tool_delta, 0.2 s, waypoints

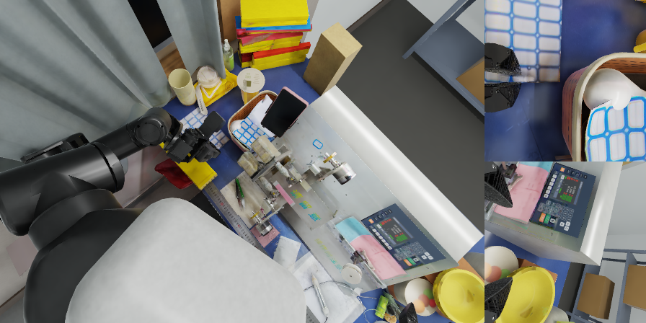R 462 636 -223, 37 58 72, 90 -2 -44, 92. L -101 844 250, 27 93 24, 68 -1 -73, 9. Camera 857, 0 97 23, 100 0 0

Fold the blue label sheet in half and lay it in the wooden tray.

L499498500500499500491
